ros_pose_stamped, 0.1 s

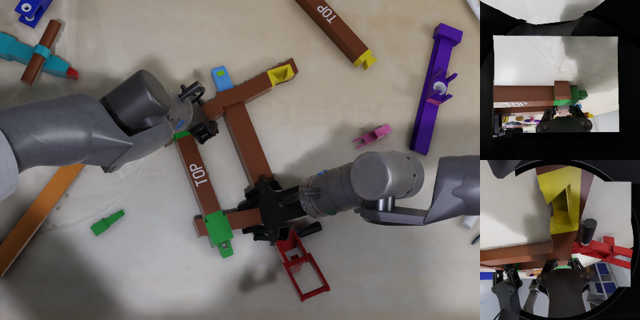R 293 32 18, -11 49 -87, -98 -21 0, 27. L 451 103 20, 28 -42 -87, 84 54 1, 29. Camera 178 198 848, 24 -18 -96, 1 -98 18
right_pose: {position: {x: 0.2926, y: 0.0322, z: 0.0183}, orientation: {x: -0.752, y: 0.606, z: 0.202, w: 0.162}}
right_gripper: {position: 0.0272}
left_pose: {position: {x: 0.4510, y: 0.1028, z: 0.0203}, orientation: {x: 0.464, y: 0.847, z: -0.120, w: 0.229}}
left_gripper: {position: 0.0292}

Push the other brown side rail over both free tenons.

right_pose: {position: {x: 0.2923, y: 0.0322, z: 0.0188}, orientation: {x: -0.750, y: 0.608, z: 0.202, w: 0.162}}
right_gripper: {position: 0.0406}
left_pose: {position: {x: 0.4521, y: 0.1038, z: 0.0202}, orientation: {x: 0.464, y: 0.847, z: -0.119, w: 0.229}}
left_gripper: {position: 0.0401}
